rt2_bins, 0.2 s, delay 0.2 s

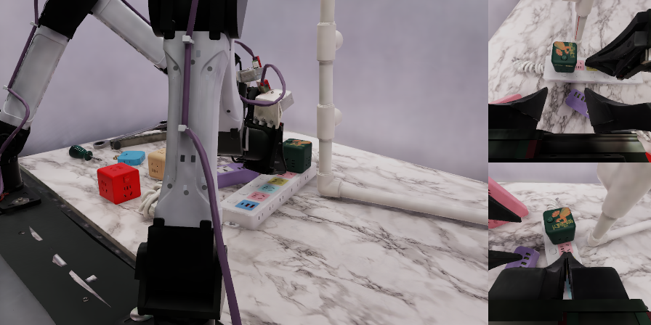R 418 -64 59, 95 3 -31, 4 -100 1, 0. L 451 34 84, 27 -86 -43, -95 -31 3, 80. Camera -208 -612 369, 65 68 -34, 73 -69 0

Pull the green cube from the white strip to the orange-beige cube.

0 128 128 128 128 128 128 255 129 125 123 125 128 128 21
